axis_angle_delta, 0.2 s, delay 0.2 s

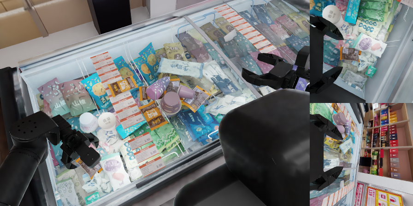R 373 -329 171, 93 26 -26, 27 -96 0, 94. L 396 331 -70, -5 -1 -100, -39 92 1, 94. Camera 55 204 757, 46 -23 -86, -45 -89 0

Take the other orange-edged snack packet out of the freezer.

left position: -1.1 0.3 -0.1; rotation: 0.17 -0.14 -0.98 2.4; gripper: 9.4
